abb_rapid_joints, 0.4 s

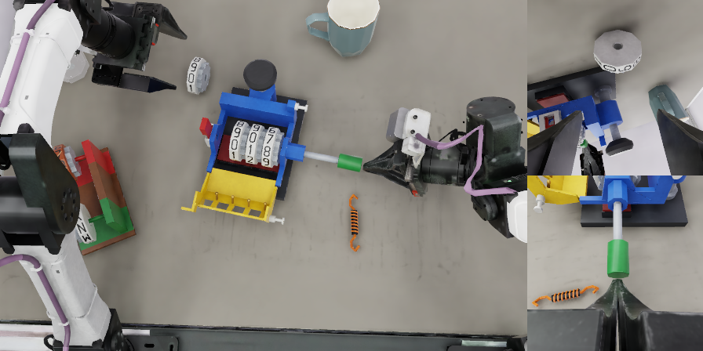R joints 15 87 36 14 -56 -34, 291 -91 86, 21 92 -34, 98 -22 1, 0. L joints 1 121 109 -65 17 -78, 456 225 127, 22 -29 -93, 94 -20 28, 79. Camera 14 6 891, 31 8 -95, 3 -100 -7
T_ROB_R: MoveAbsJ [15.1,87.0,35.7,13.9,-55.7,-34.3], vmax, fine, tool0;
T_ROB_R: g_MoveTo 0.0;
T_ROB_L: MoveAbsJ [0.5,120.8,109.5,-65.1,16.8,-78.4], vmax, fine, tool0;
T_ROB_L: g_MoveTo 78.7;

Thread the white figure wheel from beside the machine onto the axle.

T_ROB_L: MoveAbsJ [-0.1,121.6,106.3,-60.9,18.2,-77.2], vmax, fine, tool0;
T_ROB_L: g_MoveTo 78.5;
